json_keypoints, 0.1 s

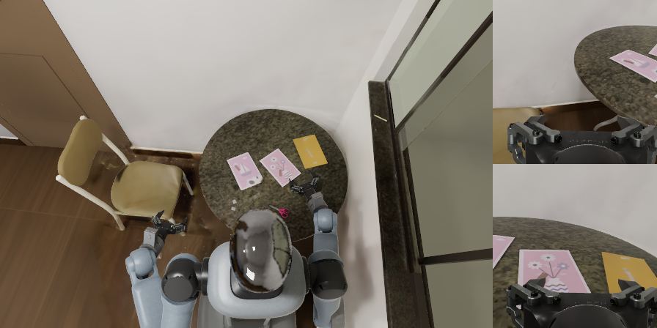R 519 -251 56, 90 24 -35, 31 -94 15, 103. L 304 323 113, 79 -23 -57, -28 -96 0, 103. Camera -109 46 1370, 46 -3 -89, -2 -100 2
{"right": {"points": [410.4, -279.7, 98.8, 499.6, -192.9, 46.9, 538.0, -308.5, 65.8]}, "left": {"points": [209.6, 350.3, 181.4, 287.2, 263.7, 113.1, 321.6, 382.0, 113.1]}}

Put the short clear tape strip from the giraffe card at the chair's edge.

{"right": {"points": [473.1, -322.6, 88.4, 553.9, -233.8, 26.9, 598.8, -347.0, 45.8]}}
